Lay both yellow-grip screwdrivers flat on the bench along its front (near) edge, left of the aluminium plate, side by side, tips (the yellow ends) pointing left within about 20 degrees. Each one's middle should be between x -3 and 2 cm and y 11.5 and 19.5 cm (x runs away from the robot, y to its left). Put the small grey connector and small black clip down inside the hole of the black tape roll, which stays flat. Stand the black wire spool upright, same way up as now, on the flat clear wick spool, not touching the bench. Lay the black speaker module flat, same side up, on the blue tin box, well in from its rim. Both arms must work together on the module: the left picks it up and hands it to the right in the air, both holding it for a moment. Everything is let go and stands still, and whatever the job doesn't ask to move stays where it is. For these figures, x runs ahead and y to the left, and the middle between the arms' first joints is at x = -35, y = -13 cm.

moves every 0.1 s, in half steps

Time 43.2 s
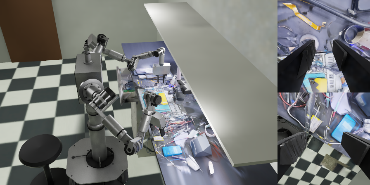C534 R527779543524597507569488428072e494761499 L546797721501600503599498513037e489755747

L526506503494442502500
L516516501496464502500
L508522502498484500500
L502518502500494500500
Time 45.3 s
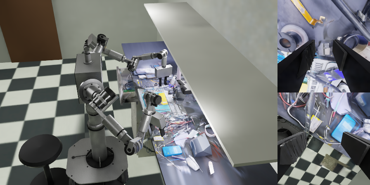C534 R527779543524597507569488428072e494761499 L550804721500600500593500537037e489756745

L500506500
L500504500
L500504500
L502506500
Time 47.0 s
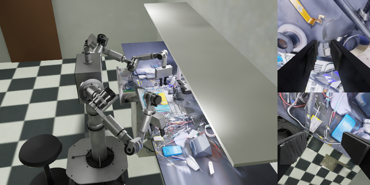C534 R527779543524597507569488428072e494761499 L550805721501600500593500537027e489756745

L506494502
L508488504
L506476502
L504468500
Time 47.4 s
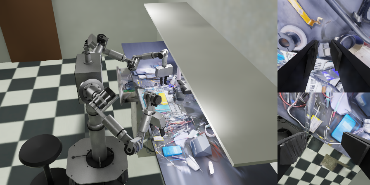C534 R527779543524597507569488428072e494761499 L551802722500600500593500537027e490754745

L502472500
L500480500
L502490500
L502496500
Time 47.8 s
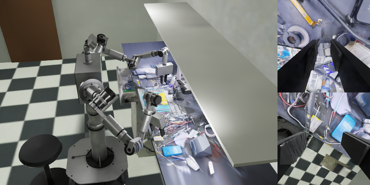C534 R527779543524597507569488428072e494761499 L551799722500600500593500537027e491752745

hold
hold
R509500516502510502464 L496496498
R518502531506520502464 L492494496
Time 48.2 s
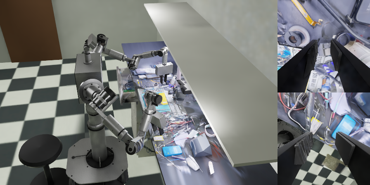C534 R529778545524597507564490424043e496761502 L551798722501600500593499537027e491752745

R537504564512536503489 L481490487500502500500
R550504588516552507500e552504578 L473486477498504500500
R557502601520556507500e550502588 L468488460496508498500
R559504603520558507500 L463490446496512498500
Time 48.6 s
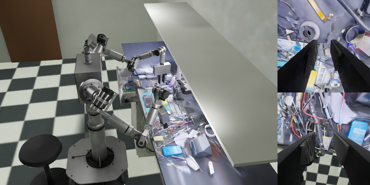C534 R538780561522597510534502406036e505763516 L546795717501600499594500534027e489755744

R549504608518560507500 L461490438496516498500
R539504608516560507500 L461492434496516498500
R516504611512562505500 L467494432496514500500
R492504615508566506500 L473494431496512500500
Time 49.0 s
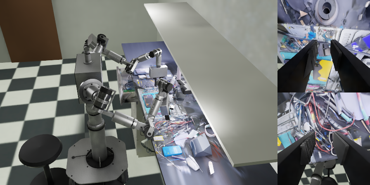C534 R547781584522597510484514402036e510764539 L537794703501600495597500523027e487758737

R480502617506566506500 L478494427496508498500
R474502617504566508500 L486494425496506498500
R471506608509566512500 L488494424496506500500
R471506600511566513500 L488496424496506500500
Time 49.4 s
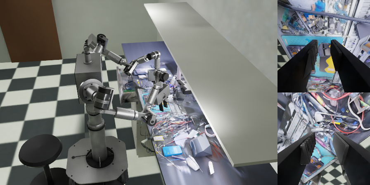C534 R541783611518598503430515430036e507763568 L533793684501600492598501518027e486756727

R469510592513568519500 L490496422496506498500
R466512584519570525500 L490494422496506498500
R466514578519562523500 L488494424496506500500
R468514574517554521500 L488494424496504500500
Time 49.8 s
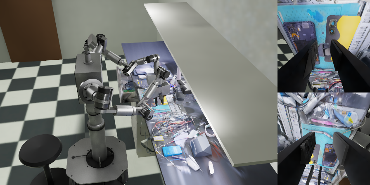C534 R535785626506599509405508471036e501762583 L531792670501599489599501514027e486753718

R473516563517534517500 L490494428496504498500
R477518555515516513500 L491494432498506498500
R484514537510508507500 L494496454e505474486
R489508523506502504500 L495496472e508480500
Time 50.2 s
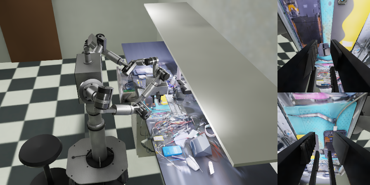C534 R531788639498598519401500489036e495763589 L529791655501599487599500511027e485748711

R495504510 L500498490
Re508500492
Re509500490
hold
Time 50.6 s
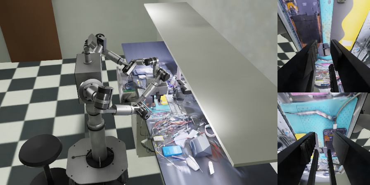C534 R530789639497598520401500490036e495763588 L529791654501599487599500511027e486747711

hold
hold
R502504506
R503506512
R501510518
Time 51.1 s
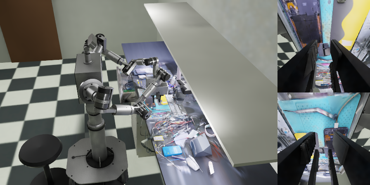C534 R531790641497598520401499490036e495763588 L529791654501599487599500511027e486747711

R501514524
R501510522e508494498
R499504520e512492495
R501502512
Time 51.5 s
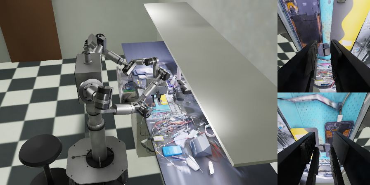C534 R531792646497598520401499490036e496762589 L529791654501599487599500511027e486747711

R498502508
R498500506
hold
hold
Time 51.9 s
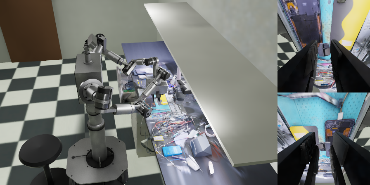C534 R531792647497598520401499490036e496762589 L529791654501599487599500511027e486747711

hold
hold
R500500500500500500484
R500500500500500500484
R500500500500500500494
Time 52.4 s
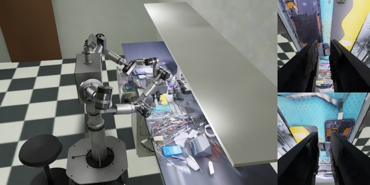C534 R531792647497598520401499490026e496762589 L529791654501599487599500511027e486747711

R500500500500500500494
R500500500500500500494
R500500500500500500504
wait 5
L500500500498500500514
L500500500498500500511
R500500496
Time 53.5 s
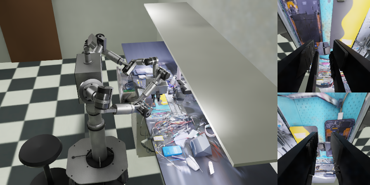C534 R531792647497598520401499490026e496762589 L529790654502599487599499510039e486747711

R502500494
R505498482 L500502506
R504498468500498500500 L499502510e509498522
R511490447494480494500e528502463 L499502520e511502529
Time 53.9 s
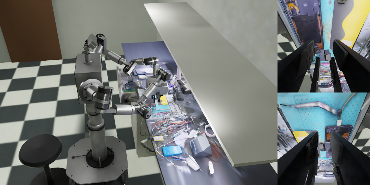C534 R531791643498598520401500489026e497763587 L529791655501599486599500511038e486747713

R518484429487464489500e538494456 L500502532
R530476412481448481500 L500502538502500500500
R533470402477434477500 L502504544
R533470398477434477500 L507504554502502500500
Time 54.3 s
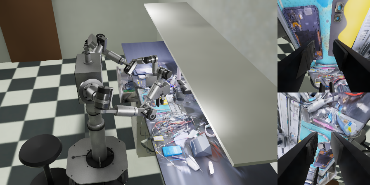C534 R537785622506600505418508444026e507760574 L529791664502599488599499510038e488750720

R533472396479438479500 L511504562504504500500
R529482390485456487500 L513504565506504502500
R524492385492472492500 L515504567508502502500
R522498381498482496500e503518408 L515504567506502500500
